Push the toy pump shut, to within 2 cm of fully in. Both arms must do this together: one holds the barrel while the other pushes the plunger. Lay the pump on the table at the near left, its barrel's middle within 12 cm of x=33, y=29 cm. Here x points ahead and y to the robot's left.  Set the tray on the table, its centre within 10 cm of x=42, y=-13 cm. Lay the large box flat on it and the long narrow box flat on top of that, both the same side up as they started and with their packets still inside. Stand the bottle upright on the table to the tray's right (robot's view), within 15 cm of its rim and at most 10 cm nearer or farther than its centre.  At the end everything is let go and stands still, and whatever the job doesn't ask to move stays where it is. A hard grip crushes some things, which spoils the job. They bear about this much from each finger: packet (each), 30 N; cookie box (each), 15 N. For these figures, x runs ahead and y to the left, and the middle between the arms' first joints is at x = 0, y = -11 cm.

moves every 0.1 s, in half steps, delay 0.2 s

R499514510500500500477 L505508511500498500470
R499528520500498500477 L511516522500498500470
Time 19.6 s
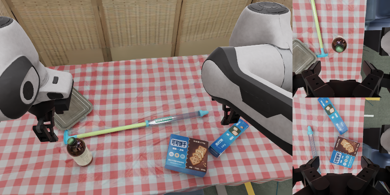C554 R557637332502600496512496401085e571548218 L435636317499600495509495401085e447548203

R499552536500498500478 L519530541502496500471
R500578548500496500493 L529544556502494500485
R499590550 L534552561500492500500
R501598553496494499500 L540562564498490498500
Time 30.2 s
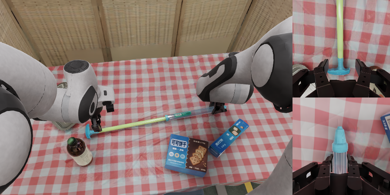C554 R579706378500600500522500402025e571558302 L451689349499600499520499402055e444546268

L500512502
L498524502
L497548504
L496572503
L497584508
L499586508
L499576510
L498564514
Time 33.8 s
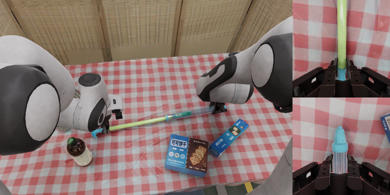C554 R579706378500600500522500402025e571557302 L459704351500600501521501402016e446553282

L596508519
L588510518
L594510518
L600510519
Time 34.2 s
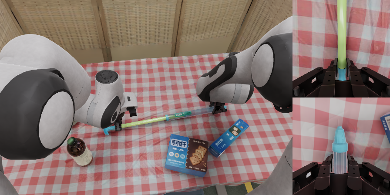C554 R579706378500600500522500402025e571557302 L471703354499600501521501402016e451554282

L592510518
L598510519
L602510520
L595510516
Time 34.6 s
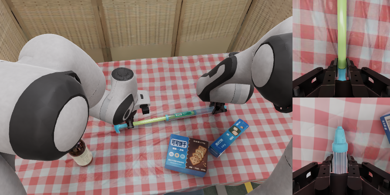C554 R579706378500600500522500402025e571557302 L483703356499600501521501402016e455556284

L599510517
L597510517
L593510516
L571510511
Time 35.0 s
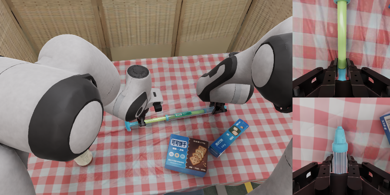C554 R579706378500600500521500402025e571557302 L495703359499600501521501402016e459558286

L561510510
L556510507
L552510505
L550510505
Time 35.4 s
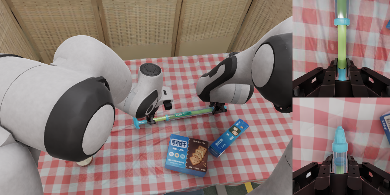C554 R579706378500600500521500402025e571557302 L504703361499600501521501402016e463560288

L548510504
L540510501
L536510501
L536510501
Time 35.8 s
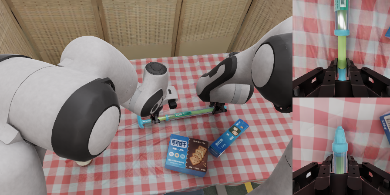C554 R579706378500600500521500402025e571557302 L508703362500600501520501402016e465562289

L536508501
L538508501
L534508500
L528510500
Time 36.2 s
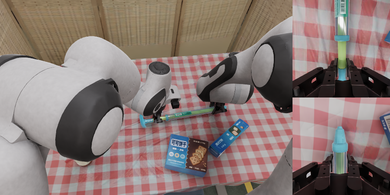C554 R579706378500600500521500402025e571557302 L511703363500600501520501402016e466562289

L523510497
L521510497
L519508496
L519508496
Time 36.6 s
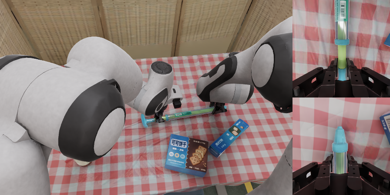C554 R579706378500600500521500402025e571557302 L512703363500600501520501402016e466563289

L517508496
L513508496
L507508495
L505506495
R497500504 L503504494
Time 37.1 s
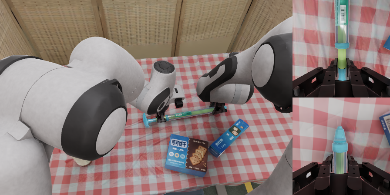C554 R579706378500600500521500402025e571557302 L514703363499600500520500402016e467564290

R497500504 L503502496
R497500504
R497500504
R497500504
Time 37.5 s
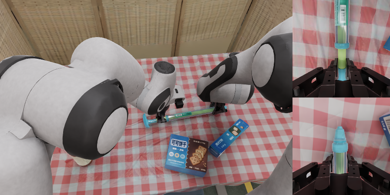C554 R580706378500600500521500402025e571557302 L514704363499600499521500402016e467564291

R497500504
R497500504502500500537
R497500504502500500537
R497500504502500500537
R500500500500502500528
R506502497498502500516 L489498507
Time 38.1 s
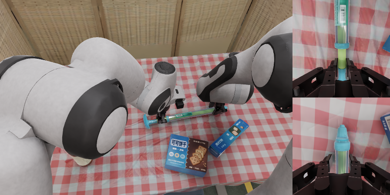C554 R579706378500600501522501402040e571557302 L515704362500600499520499402016e467564291

R511502495 L485498510
R511502495 L485498510
R509502495 L485498508
R506502497 L489498507
